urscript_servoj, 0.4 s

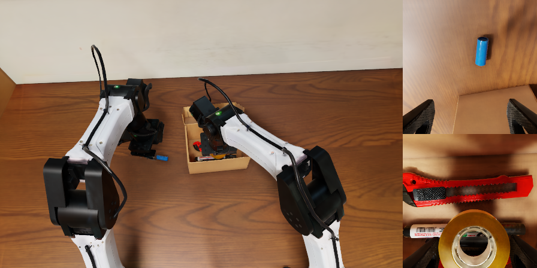R joints 33 125 101 -56 8 30, 401 -20 63, 21 -4 -98, 5 -100 5, 54. L joints -7 120 102 -75 13 -83, 389 173 103, -7 -20 -98, 97 -24 -2, 57. Camera 43 31 792, 50 0 -87, -4 -100 -2
servoj([0.5811, 2.1820, 1.7566, -0.9795, 0.1418, 0.5321]) # right
rq_move(107) # right
servoj([-0.1139, 2.0924, 1.7772, -1.3104, 0.2267, -1.4477]) # left
rq_move(98) # left

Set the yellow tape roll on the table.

servoj([0.6341, 1.7215, 1.4106, -0.9992, 0.1414, 0.5146]) # right
rq_move(172) # right
rq_move(95) # left
